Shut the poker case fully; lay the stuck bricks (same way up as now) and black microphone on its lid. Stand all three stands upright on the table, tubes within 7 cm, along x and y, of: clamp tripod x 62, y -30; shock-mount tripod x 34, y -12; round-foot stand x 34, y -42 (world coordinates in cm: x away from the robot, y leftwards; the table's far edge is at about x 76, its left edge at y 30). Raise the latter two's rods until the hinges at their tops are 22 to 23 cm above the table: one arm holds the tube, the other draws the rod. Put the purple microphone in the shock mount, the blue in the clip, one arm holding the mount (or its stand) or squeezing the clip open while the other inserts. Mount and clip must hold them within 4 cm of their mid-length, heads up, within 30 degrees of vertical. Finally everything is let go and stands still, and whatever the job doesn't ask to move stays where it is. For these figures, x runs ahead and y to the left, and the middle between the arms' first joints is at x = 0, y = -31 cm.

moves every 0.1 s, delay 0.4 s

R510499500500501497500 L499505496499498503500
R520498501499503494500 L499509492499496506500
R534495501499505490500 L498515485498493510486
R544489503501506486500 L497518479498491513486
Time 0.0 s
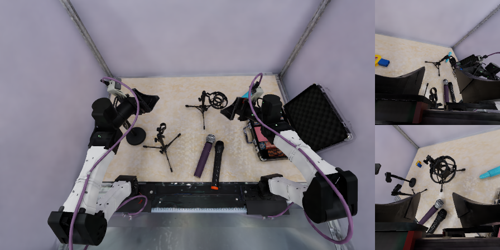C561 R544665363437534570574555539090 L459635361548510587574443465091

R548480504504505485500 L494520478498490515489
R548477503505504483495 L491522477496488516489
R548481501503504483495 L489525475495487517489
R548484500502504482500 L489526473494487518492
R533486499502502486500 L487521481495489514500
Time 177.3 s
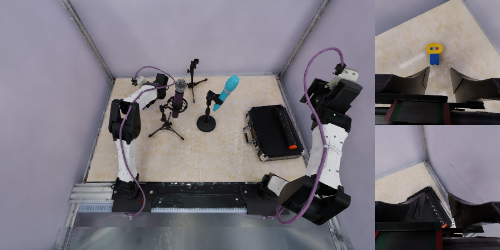C561 R631642363542538582589501454064 L432696405428556541547497588062

L494499496500497507500
L495500496500498506500
L496500497499499504500
L497499499
L498499499
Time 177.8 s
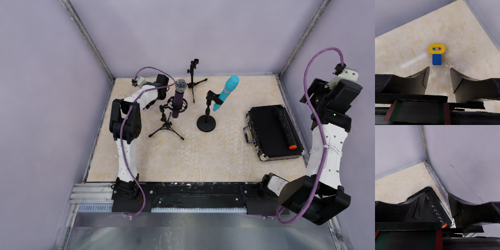C561 R631642363542538582589501454064 L431695404425553539545498589062

hold
hold
hold
L495508501
L490515503500502500500
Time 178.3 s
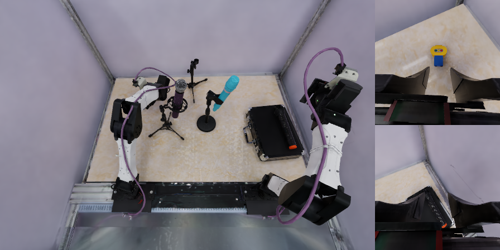C561 R631642363542538582589501454064 L430695403423550538544500590062

L486523506
L485527507
L486519510
L488518510502501498500
L491518508501502498500
L493519507500502497500
L493518506500502497500
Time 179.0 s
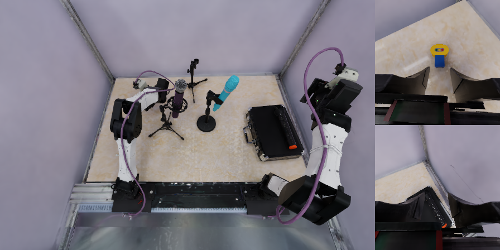C561 R631642363543538582589500454064 L427701404422550539546502589062

L493517506500501497500
L494516505500501497500
L495516505500501497500
L495517505499502497500
L495516504499502496500
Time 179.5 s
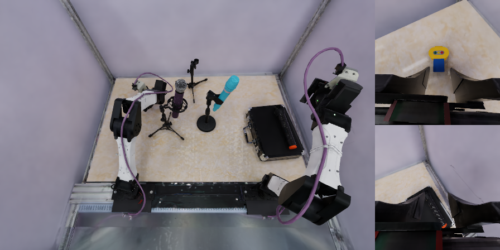C561 R631642363543538582589501454064 L424705405422548540546501589062

L496514503499501496500
L497512502499501496500
L499510502499501496500
L499509502500502496500
L499508502500502496500
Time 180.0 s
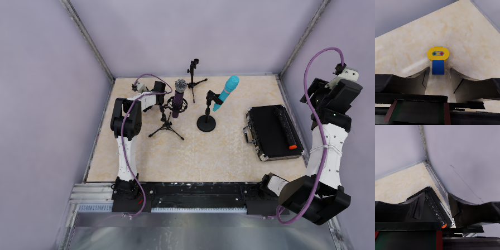C561 R631642363543538582589501454064 L423707406422548540546501589062

L499508502500502496500
L499506502500501497500
L500503502
hold
hold
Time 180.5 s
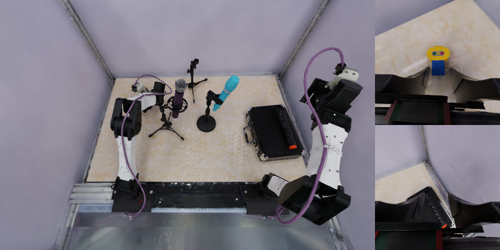C561 R631642363543538582589501454064 L423709406423549540546501589062

hold
hold
hold
L500500499499500500460
L500500499499500500460
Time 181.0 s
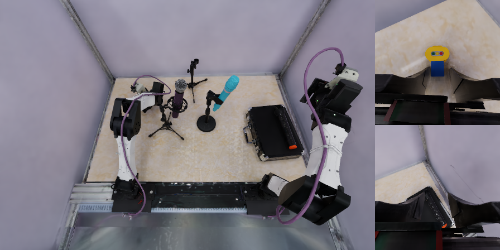C561 R631642363543538582589501454064 L422710407424551541547500588062

L500500499500500500460
L500500499500500500468
L500500499500500500468
L500500499500500500468
hold
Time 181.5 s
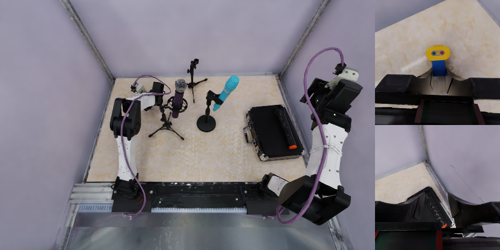C561 R631642363543538582589501454064 L422710407424551541547500588033

hold
L500493499
L499485499
L500471499
L500458499
L500444500
L500432503
L501428507506500499490
L501431507506500499490
L501447506506500499490
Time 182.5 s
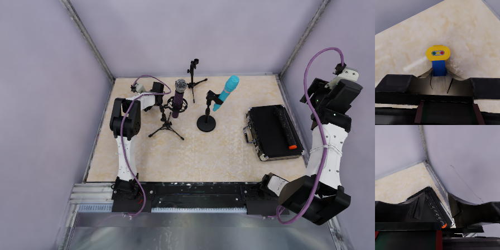C561 R631642363543538582589501454064 L422709405424552538547505588033

L500461504504500500490
L500470502504500500490
L500471504505500499490
L501470505506500499490
L501470506507500499490
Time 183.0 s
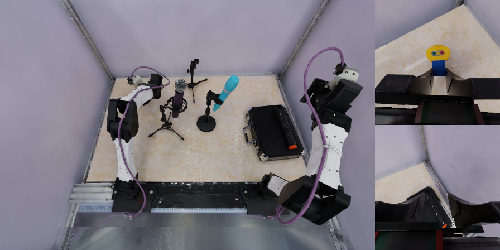C561 R631642363543538582589501454064 L422696406424552538547504588033

L501471506507500499490
L501476506506500499490
L500485504504500500490
L500498501
L499507499
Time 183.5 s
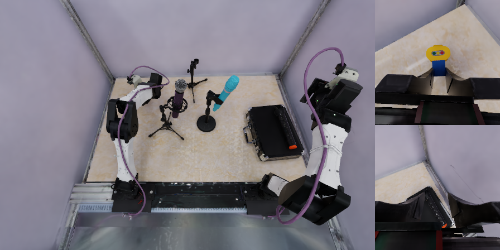C561 R631642363543538582589501454064 L422693406424552539547503588033

L499509498
L499508498
L499508498
L499508499
L499508498
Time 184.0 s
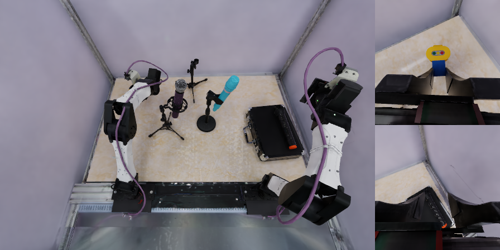C561 R631642363543538582589501454064 L423687407425551542548498588033

L499508498
L499508499
L500506500
L500504501
L500504501
L499504500
L500503500
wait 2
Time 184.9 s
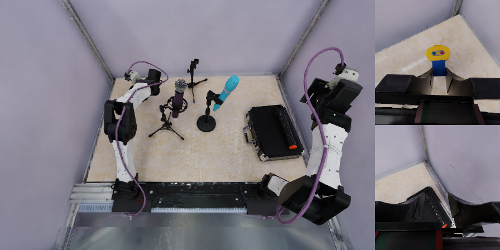C561 R631642363543538582589501454064 L422688407424551541548499588033

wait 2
L501496489499501499490
L502493479497504498490
L504488466496506496490
L506472460498509493490
L510458461502510490490
